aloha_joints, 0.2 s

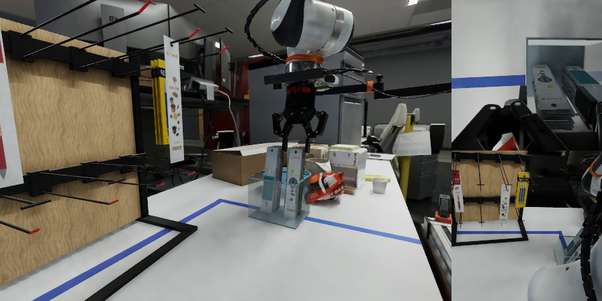R joints -28 -8 -6 -147 13 132 51, 359 -194 187, 1 21 -98, 100 -6 0, 53. Camera 191 398 267, 54 -83 -13, -84 -54 -2
[-0.483, -0.145, -0.099, -2.570, 0.228, 2.305, 0.885, 0.62]

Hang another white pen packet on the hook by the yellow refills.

[-0.482, -0.126, -0.099, -2.557, 0.232, 2.309, 0.881, 0.62]
